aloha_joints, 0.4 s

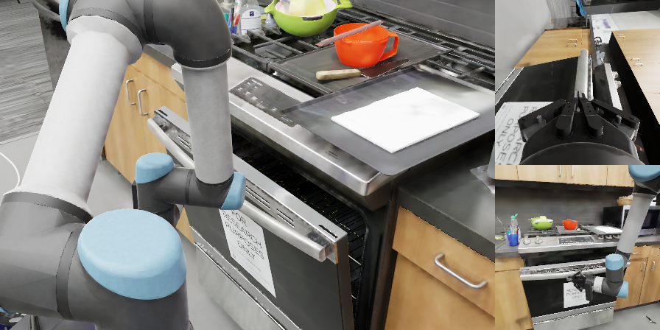R joints -165 -31 111 -73 85 90, 606 326 -112, 93 34 -11, 10 4 99, 2. Camera -404 -338 649, 77 36 -52, 43 -90 0
[-2.876, -0.550, 1.929, -1.269, 1.484, 1.564, 0.02]

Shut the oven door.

[-2.897, -0.524, 1.932, -1.326, 1.435, 1.558, 0.00]
